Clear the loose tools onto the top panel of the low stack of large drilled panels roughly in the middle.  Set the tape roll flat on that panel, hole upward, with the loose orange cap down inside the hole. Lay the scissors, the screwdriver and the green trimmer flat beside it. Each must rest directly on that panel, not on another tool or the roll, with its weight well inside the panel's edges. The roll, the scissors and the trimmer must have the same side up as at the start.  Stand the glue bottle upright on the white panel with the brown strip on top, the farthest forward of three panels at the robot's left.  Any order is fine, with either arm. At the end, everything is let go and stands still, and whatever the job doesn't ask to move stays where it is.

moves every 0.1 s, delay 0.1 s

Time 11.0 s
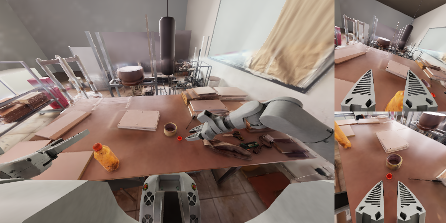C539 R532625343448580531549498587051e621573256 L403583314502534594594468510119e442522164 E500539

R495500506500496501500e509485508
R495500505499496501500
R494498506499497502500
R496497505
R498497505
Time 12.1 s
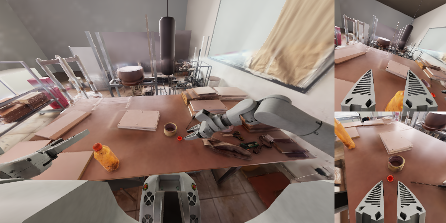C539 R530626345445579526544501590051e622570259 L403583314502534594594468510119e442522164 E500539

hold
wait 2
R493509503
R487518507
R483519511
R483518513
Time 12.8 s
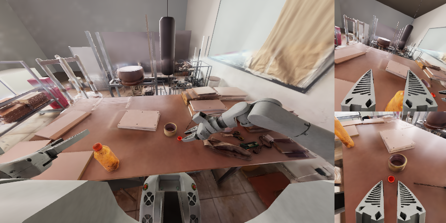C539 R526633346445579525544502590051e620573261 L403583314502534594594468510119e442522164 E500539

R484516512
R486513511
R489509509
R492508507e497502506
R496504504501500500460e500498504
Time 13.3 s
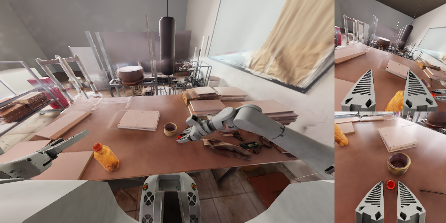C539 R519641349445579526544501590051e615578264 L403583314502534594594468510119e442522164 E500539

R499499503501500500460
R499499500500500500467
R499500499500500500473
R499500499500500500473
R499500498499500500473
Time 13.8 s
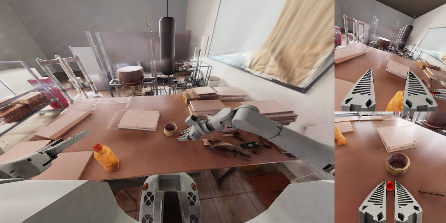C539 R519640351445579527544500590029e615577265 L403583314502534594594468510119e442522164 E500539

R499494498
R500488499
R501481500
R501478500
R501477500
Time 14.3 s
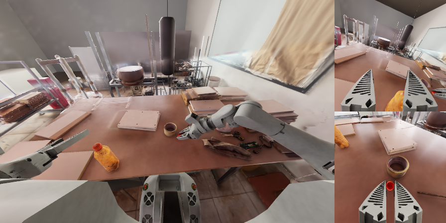C539 R519634350445579526544500590029e615576267 L403583314502534594594468510119e442522164 E500539

R501476500
R501485500e505491506
R501494500e505493503
R502499502
hold
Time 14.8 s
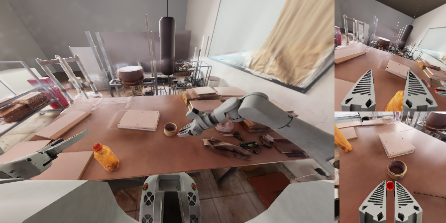C539 R519628350445579526544501590029e615574272 L403583314502534594594468510119e442522164 E500539

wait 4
R494491503501499500490
R488482505501497500490
R479480509500496500490
R473481513500496500490
R471483517501496500490e484492536
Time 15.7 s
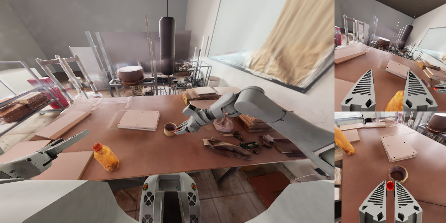C539 R511622352443579523539501592029e611573280 L403583314502534594594468510119e442522164 E500539

R471485518502496500490e485488534
R471485521503496500490
R467486520502496501490
R467488519502497501490
R467490518501498500490
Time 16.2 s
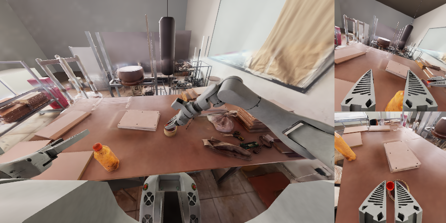C539 R495617359441578520532500595029e601571295 L403583314502534594594468510119e442522164 E500539

R468493516501498499490e477488527
R468493517e479486526
R468490520502499501490
R466492518
R465495516
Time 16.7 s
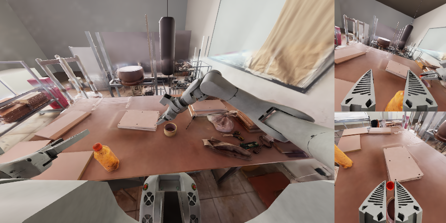C539 R480616366441578519530499595029e589567306 L403583314502534594594468510119e442522164 E500539

R465495516
R466497516e473487518
R466498516e474485517
R466494518501501501490
R465496516500502501490
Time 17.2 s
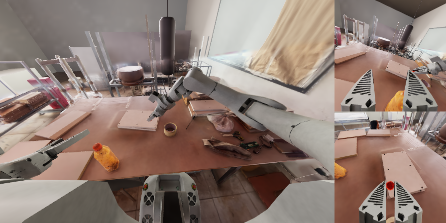C539 R463615374441578520530499595029e574563313 L403583314502534594594468510119e442522164 E500539

R465500514499503500490
R465501514
R465502514500503500490e467489506
R465502514500504500490e467488505
R466502514500504500490
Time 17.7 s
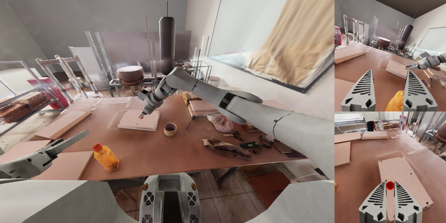C539 R447617381443579522536500593029e557560316 L403583314502534594594468510119e442522164 E500539

R465505513500504500490
R467510512500505500490
R472513510500505500490
R482510506
R490513502
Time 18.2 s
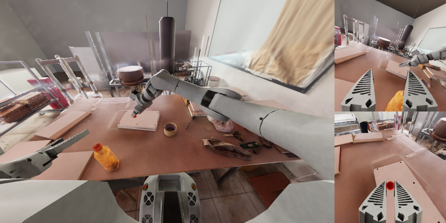C539 R433622387444579526543501590029e543557315 L403583314502534594594468510119e442522164 E500539

R495515502
R497516501
R499511500
R500510499
R500511499
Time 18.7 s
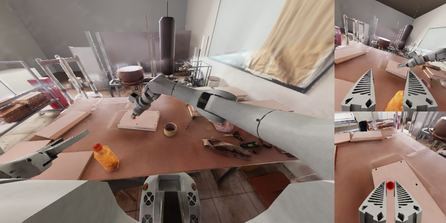C539 R432626388444579527543500590029e540558313 L403583314502534594594468510119e442522164 E500539

R500512498
R500510498
R501509498
R501509499
R501510499
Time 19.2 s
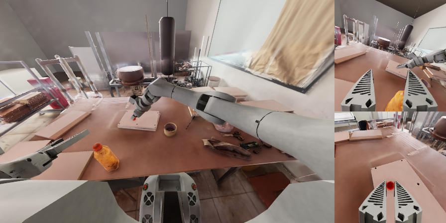C539 R432629388444579526543500590029e539559313 L403583314502534594594468510119e442522164 E500539

R501509499
R500506498499501500515
R500504498500501500515
R501503499500500500514e502499502
R501503498e502498502
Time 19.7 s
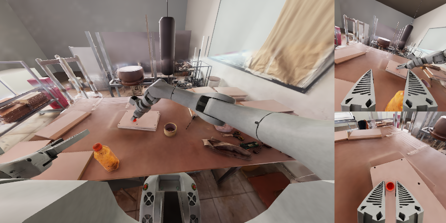C539 R431632387444579526543500590041e539560312 L403583314502534594594468510119e442522164 E500539

R502500502
hold
hold
hold
hold
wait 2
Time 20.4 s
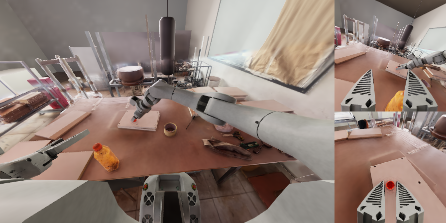C539 R432632388444579527543500590041e540559313 L403583314502534594594468510119e442522164 E500539

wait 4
R502488498
R505476497
R512465498499500498500
R516460498499500497500
R522465500498499497500
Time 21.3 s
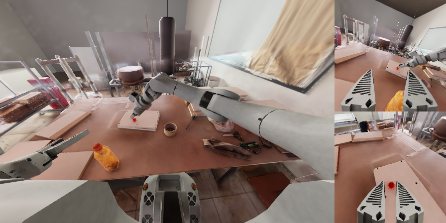C539 R434619386444579526543501590041e543555316 L403583314502534594594468510119e442522164 E500539

R528475500497498496500
R534481503496498495507
R535483503496498496507
R538487503497498496500e526478512
R539489502497499496500e528477511
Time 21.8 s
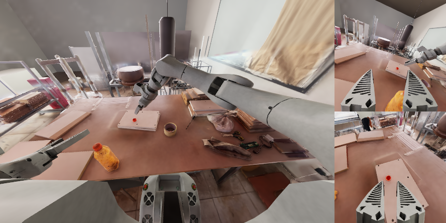C539 R449610384448584517538505592047e551546321 L403583314502534594594468510119e442522164 E500539

R539487506497499497500
R537487505497499498500
R537489505497499498500
R539491504497499498500
R540492504498499498500
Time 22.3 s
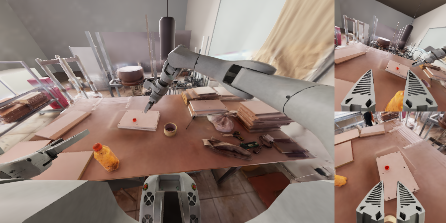C539 R467606384451587509536510593047e564537324 L403583314502534594594468510119e442522164 E500539

R539492504498498498500e528480502
R538493504498498498500e527479500
R536488505499499499500
R535490503498499499500
R537494502498499499500
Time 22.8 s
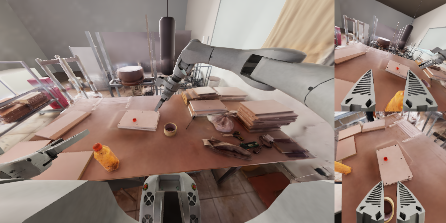C539 R485603383453588503533514593047e577530324 L403583314502534594594468510119e442522164 E500539

R537494503499499499500
R538495501499499499500
R538495501498498500500
R538495501
R538495502499499500500
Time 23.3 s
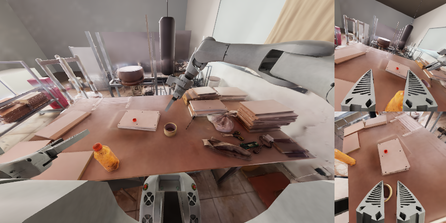C539 R503601382454589498530518594047e588526321 L403583314502534594594468510119e442522164 E500539

R538496500
R537496500499499500500
R538497498499498500500
R538497499
R537497499500499500500
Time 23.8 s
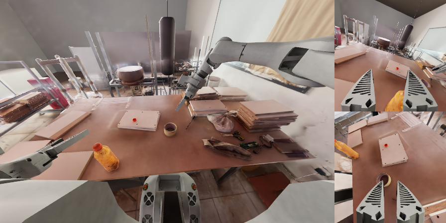C539 R520600380454588494527520594047e599524316 L403583314502534594594468510119e442522164 E500539

R537498497499499500500
R537499497500499500500
R538499497500499500500
R538499496500498500500
R537499496
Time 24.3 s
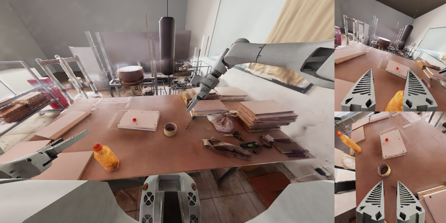C539 R538600377453588491524522595047e609523309 L403583314502534594594468510119e442522164 E500539

R538499496501499500500e518493484
R538500494e517493483
R535496496502499501500
R535498495
R537502493501498500500
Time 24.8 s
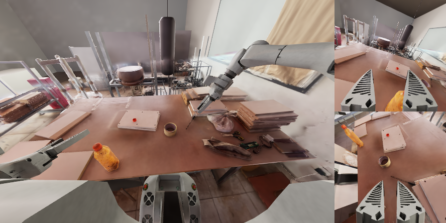C539 R556600374453588491522521595047e617522301 L403583314502534594594468510119e442522164 E500539

R537502492
R537502492502499499500
R537502493503499499500
R536501492503498500500
R535499493503499500500
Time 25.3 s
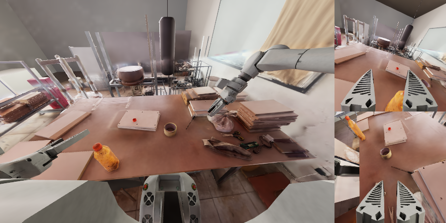C539 R574603368454588491519520596047e623522293 L403583314502534594594468510119e442522164 E500539

R533496495504499500500
R533498493504499499500
R533500492504498499500
R534502491504498499500
R535502492504498498500
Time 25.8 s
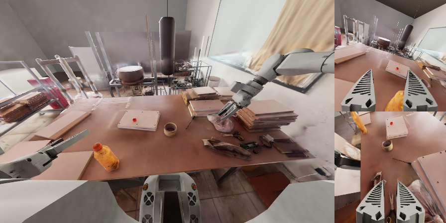C539 R590605362455589494516515598047e628519283 L403583314502534594594468510119e442522164 E500539

R535504491504499498500
R534505490504499498500
R533507488504498498500
R532508488505498497500
R531511488505498497500
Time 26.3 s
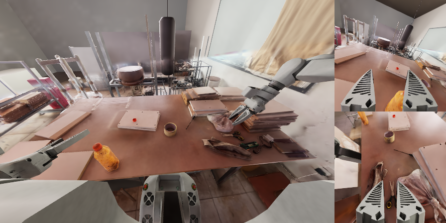C539 R606609356458591498514508599047e631520275 L403583314502534594594468510119e442522164 E500539

R529514487504498498500
R519509492e502498491
R516511493502500498500e501495493
R516506501504499498500
R515508499504498498500
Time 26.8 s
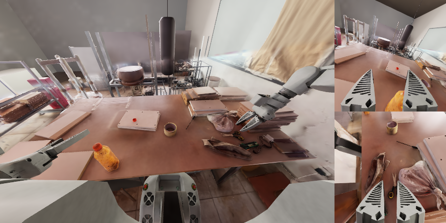C539 R615615351460592501512503599047e632522268 L403583314502534594594468510119e442522164 E500539

R511508496
R507510497
R506510499e500494502
R506512497e500493502
R505506502501499498500
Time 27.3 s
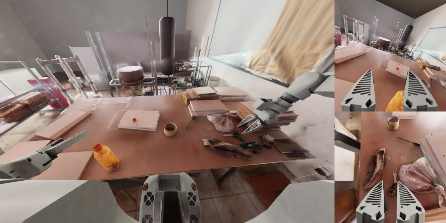C539 R619620349462592502510502599047e632522267 L403583314502534594594468510119e442522164 E500539

R503505502
R504507499
R504508498
R505509497
R504507498501500499500
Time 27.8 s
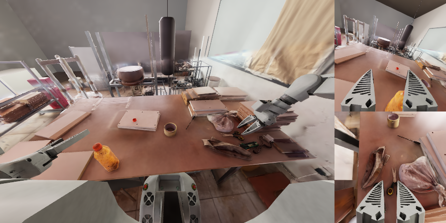C539 R620623349462593503510501600047e632522268 L403583314502534594594468510119e442522164 E500539

R503504499
R502501500e500497501
R502500501e500496504
R501498503
hold
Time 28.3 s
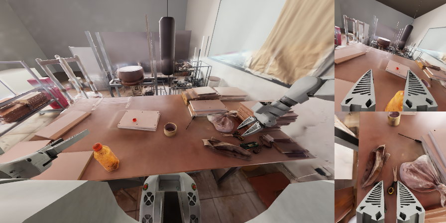C539 R620624349463593503510500600047e632522267 L403583314502534594594468510119e442522164 E500539

hold
hold
hold
hold
hold
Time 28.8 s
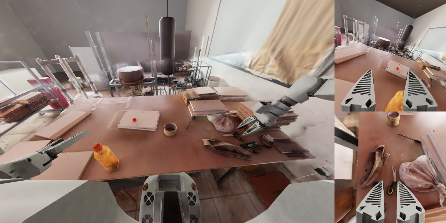C539 R620624349463593504510500600047e632521268 L403583314502534594594468510119e441522164 E500539

hold
R502508505499499500493
R503516511499499500493
R504526507
R503529504
R500526503
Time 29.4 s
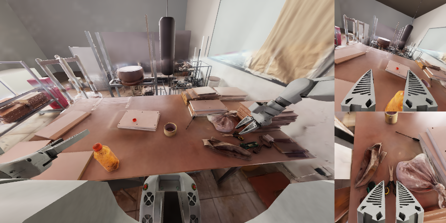C539 R621630355463593504509499600040e631522275 L403583314502534594594468510119e442522164 E500539

R498525501
R497521500
R496518499
R496514498
R496512499
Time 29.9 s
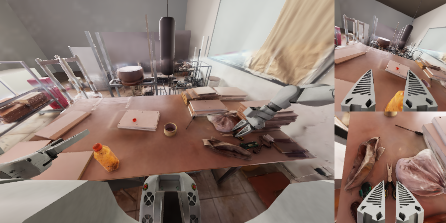C539 R620639356463593503509500600040e629525280 L403583314502534594594468510119e442522164 E500539

R497509499
R497507499
R498504499
R499502499
R499501499500499501460
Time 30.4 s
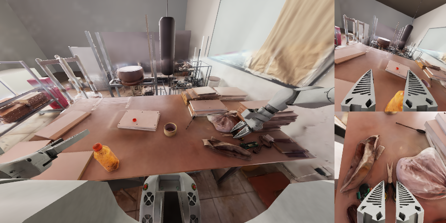C539 R619641356463593503509501600040e629526281 L403583314502534594594468510119e442522164 E500539

R499501499500499501460
R499502498500500500480
R500502498500500500484
R502501498500500500484
R503501498499500499484
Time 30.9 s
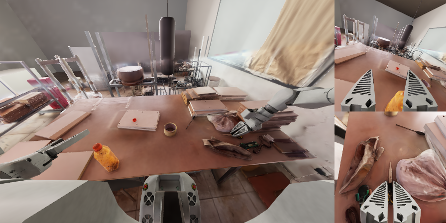C539 R618641357462593504509500600017e629526280 L403583314502534594594468510119e442522164 E500539

R500496495
R497490493
R494481493
R492474494
R490471494
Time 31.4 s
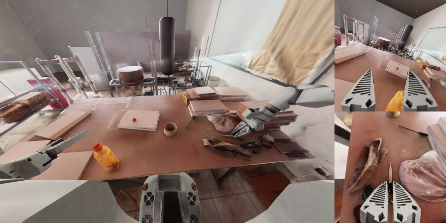C539 R616636352463593501508502600017e631523276 L403583314502534594594468510119e442522164 E500539

R490470495
R493480500e503502484
R497489505e501504493
R500498502
hold
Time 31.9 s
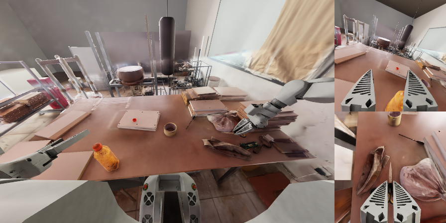C539 R613629351463593503508500600017e632522269 L403583314502534594594468510119e442522164 E500539

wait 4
R493493501
R485485503
R475482508500498501490
R470484512500497501490
R466487513500497501490
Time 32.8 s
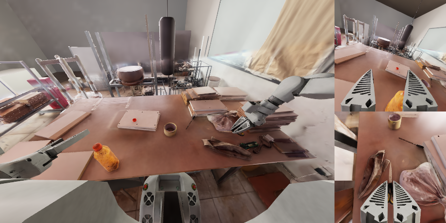C539 R606623353463593501506501600017e632519271 L403583314502534594594468510119e441522164 E500539

R465492510500497501490
R465494510499497501490
R465494510499497501490
R465496509499497500490
R465496509499497500490
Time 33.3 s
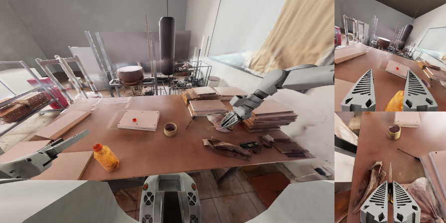C539 R589619359462592499502502600017e629514279 L403583314502534594594468510119e441522164 E500539

R465497510
R465498509499498501490
R465498508
R465498508
R465499508
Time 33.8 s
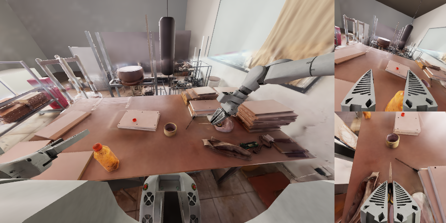C539 R573617364461592498499502600017e625511288 L403583314502534594594468510119e441522164 E500539

R465499508
R464499508498500500490
R464499508498501500490
R466500508e487503518
R466500507499502499490e488504516
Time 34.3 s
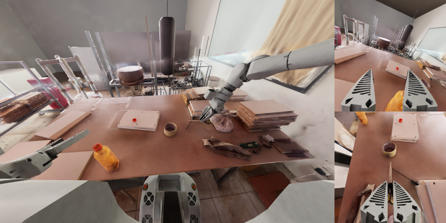C539 R555615370461592497500503600017e618508298 L403583314502534594594468510119e441522164 E500539

R466503505499503499490
R465503505499503500490
R465501505499503500490
R465501506499504499490
R466501507499505499490
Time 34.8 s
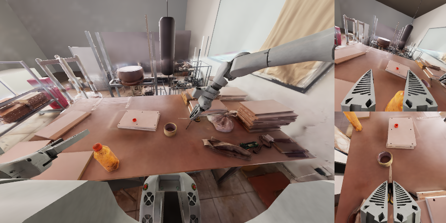C539 R538615374462592499506504600017e611509306 L403583314502534594594468510119e441522164 E500539

R466502507500505499490e482506516
R466502506500505499490e482508515
R466504503498505500490
R466504504499506500490
R466503506500507499490
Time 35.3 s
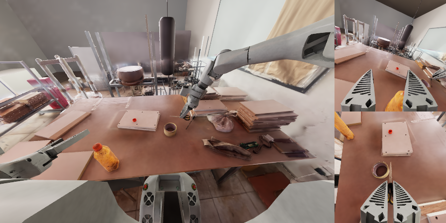C539 R521615378462593503516504599017e601510314 L403583314502534594594468510119e441522164 E500539

R466503504499507499490
R465503504499507499490
R466504504500508499490
R466504504500508499490e475514512
R466504504500509499490e474517512
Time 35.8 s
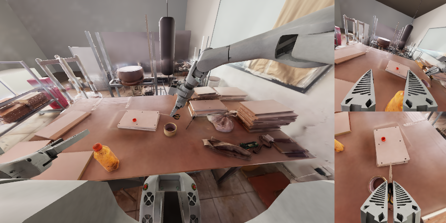C539 R503614382464593509529502596017e589513320 L403583314502534594594468510119e441522164 E500539

R467508501499510499490
R467508501499510499490
R465506502500510499490
R465506502500511499490
R465506501500511499490
